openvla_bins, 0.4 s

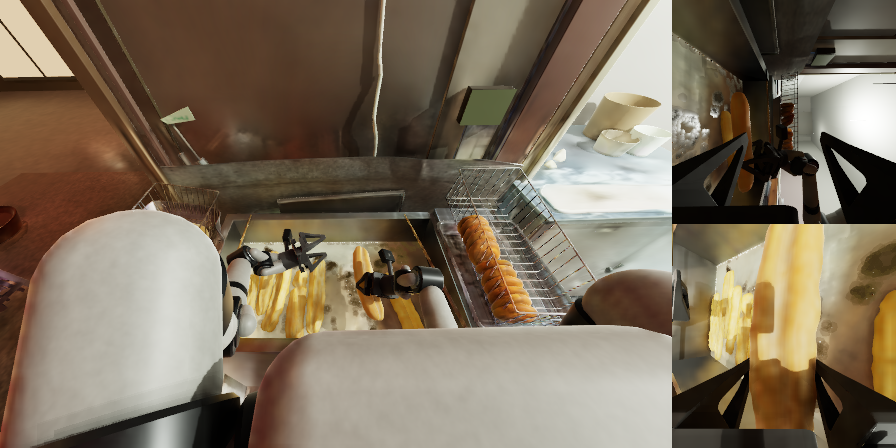R 101 205 766, -55 26 79, 83 26 49, 68. L -43 73 747, 91 -32 28, -2 -68 -73, 88. Base. Camera 841, -2 -68 -73

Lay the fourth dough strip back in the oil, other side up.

113 101 114 124 94 172 185 128 128 128 128 128 128 255 128 128 128
